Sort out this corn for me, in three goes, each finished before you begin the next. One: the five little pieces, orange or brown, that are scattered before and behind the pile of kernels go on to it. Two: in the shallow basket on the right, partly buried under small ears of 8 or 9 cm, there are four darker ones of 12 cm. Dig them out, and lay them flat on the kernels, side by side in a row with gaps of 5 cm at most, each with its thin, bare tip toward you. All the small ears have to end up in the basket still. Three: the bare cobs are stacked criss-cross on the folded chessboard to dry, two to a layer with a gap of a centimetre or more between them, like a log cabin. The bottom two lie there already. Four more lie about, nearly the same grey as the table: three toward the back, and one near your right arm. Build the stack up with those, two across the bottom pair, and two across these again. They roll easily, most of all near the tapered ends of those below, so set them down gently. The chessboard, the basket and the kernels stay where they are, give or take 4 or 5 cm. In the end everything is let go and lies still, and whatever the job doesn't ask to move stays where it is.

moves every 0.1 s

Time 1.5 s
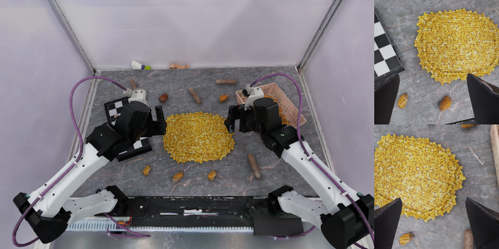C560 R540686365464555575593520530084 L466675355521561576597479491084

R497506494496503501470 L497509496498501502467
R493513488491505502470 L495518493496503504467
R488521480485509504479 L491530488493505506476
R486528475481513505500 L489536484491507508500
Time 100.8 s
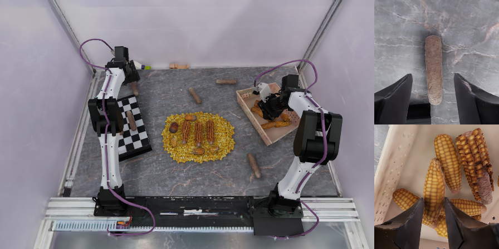C560 R583726391467587538567494574027 L421724447487580558594492533051

R484486501506507511490
R485485503506505510490
R485486503505504510490
R485484502504503509490
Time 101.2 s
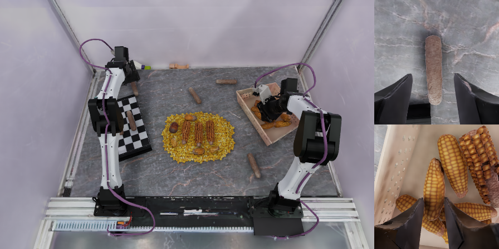C560 R582728391466585540571495570027 L421724447487580558594492533051

R486486501503502508490
R487488500502501507490
R487491500502500507490
R488492500501500507490
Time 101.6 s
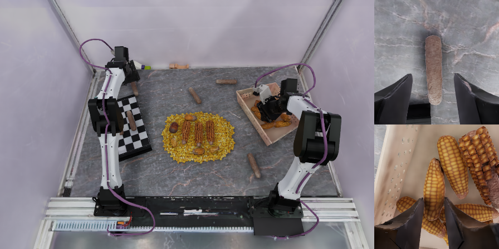C560 R582729391466585541572496569027 L421724447487580558594492533051

R488494500501500507490
R488497500500500507490
R488496499500500506490
R488495499500500506490
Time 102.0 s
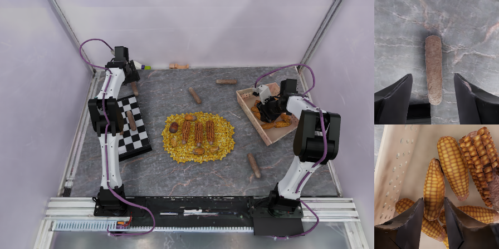C560 R582730391465585541572497569027 L421724447487580558594492533051

R488493498500500506490
R488492499501500506490
R488492499501500506490
R488492499501500506490
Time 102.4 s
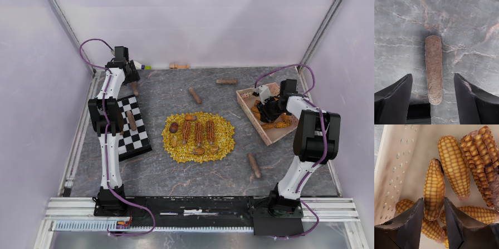C560 R582730391465585540572497569027 L421724447487580558594492533051

R490492499501500506490
R492492500501500505490
R495492501501499503490
R498492501
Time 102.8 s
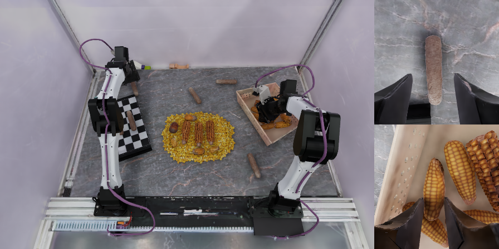C560 R579730391461583540573501569027 L421724447487580558594492533051

R500493501
R501493501
R501493502
R502494502
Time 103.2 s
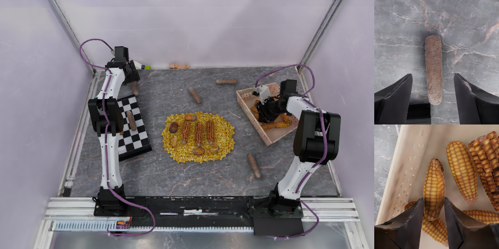C560 R579729390460583540573502569027 L421724447487580558594492533051

R502495503
R502497503
R501498503
R502498503
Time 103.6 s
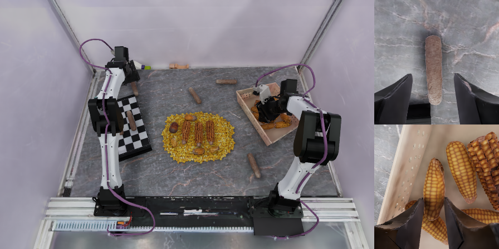C560 R579728390460583540573502569027 L421724447487580558594492533051

R502499503
R502499502
hold
hold
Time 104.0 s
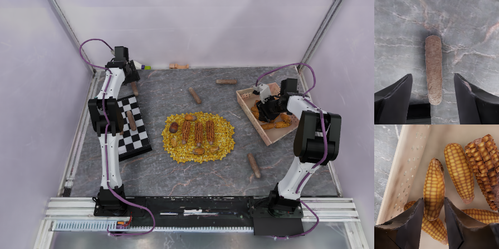C560 R579728391460582541572501569027 L421724447487580558594492533051

hold
R501505500
R501508500
R501511500
R500513500
